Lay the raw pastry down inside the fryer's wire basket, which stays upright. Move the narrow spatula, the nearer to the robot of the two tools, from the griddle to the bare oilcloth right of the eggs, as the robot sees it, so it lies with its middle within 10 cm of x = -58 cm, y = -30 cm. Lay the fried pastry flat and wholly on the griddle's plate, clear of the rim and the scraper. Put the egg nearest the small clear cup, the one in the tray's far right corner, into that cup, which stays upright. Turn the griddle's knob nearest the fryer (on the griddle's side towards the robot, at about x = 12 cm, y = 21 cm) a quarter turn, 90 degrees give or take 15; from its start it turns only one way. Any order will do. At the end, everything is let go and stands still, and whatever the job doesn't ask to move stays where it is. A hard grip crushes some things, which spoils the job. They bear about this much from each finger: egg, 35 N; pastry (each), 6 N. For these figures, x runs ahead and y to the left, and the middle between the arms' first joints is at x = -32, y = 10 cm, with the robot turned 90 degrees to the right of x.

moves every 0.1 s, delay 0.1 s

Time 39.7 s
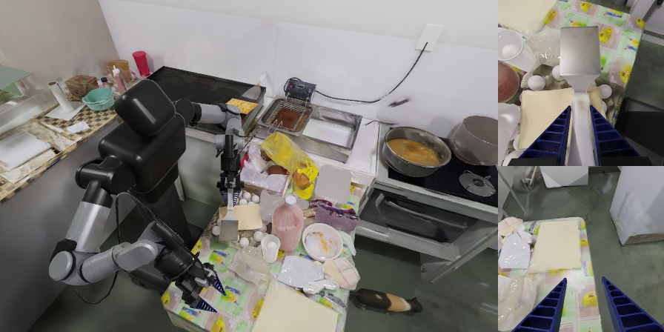C546 R475718313570562464454500411052e368693332 L474743415499575434400498500030e471700524

L494507476501502500490
L494509471502501500490
L491509465502502500490
L494507477
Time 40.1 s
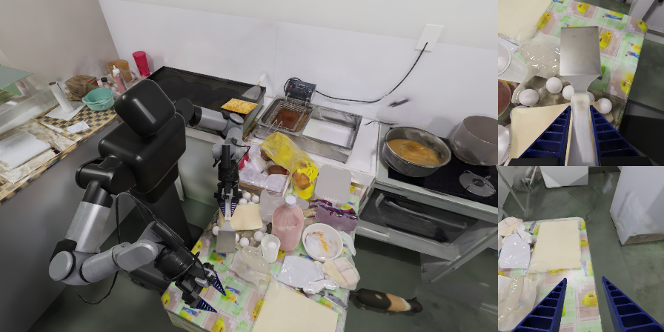C546 R475718313570562464454500411052e368693332 L472745406498576435400499502030e474704513

L494507477502501500490
L493509471
L490509465502501500490
L494508478
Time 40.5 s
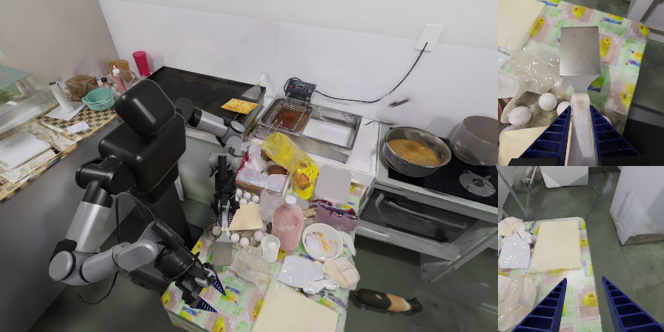C546 R475718313570562464454500411052e368693332 L469749393497578438400499503030e474707498

L494507477502500500490e495505472
L493509471503500500490
L489510465503501500490
L495508478
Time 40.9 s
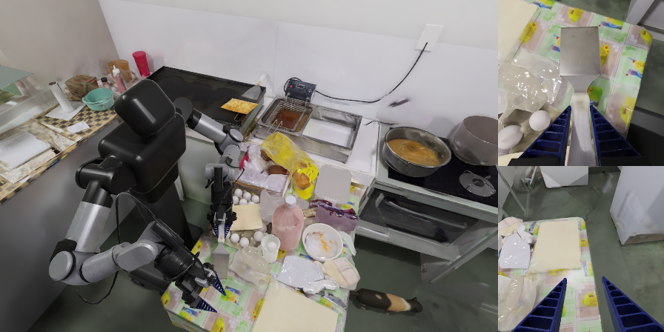C546 R475718313570562464454500411052e368693332 L466752383497580440400499503030e472708487

L494513481
L494519476501500499490
L490523473502501500490
L495514484
